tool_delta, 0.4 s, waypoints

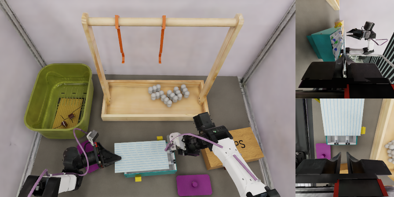R 155 902 263, -61 80 -1, -8 -5 100, 20. L -120 909 236, 93 8 36, 8 -100 0, 4. Camera 1050, 1 86 50, 100 -1 0

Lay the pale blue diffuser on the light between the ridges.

R495492525504501504499 L499488498501499500497
